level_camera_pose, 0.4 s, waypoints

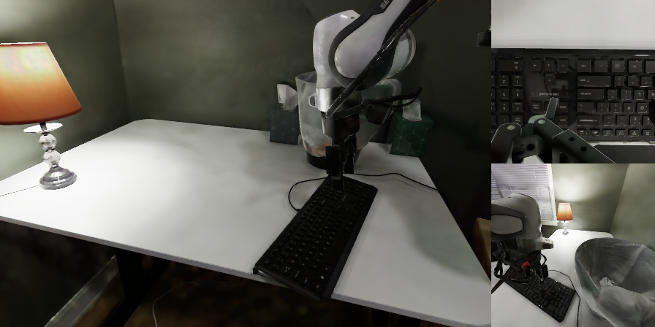R 228 323 593, 18 98 -11, -53 0 -85, 89. Camera 420, 0 43 90, 100 -1 0
R557581398518598489447500415089

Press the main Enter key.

done
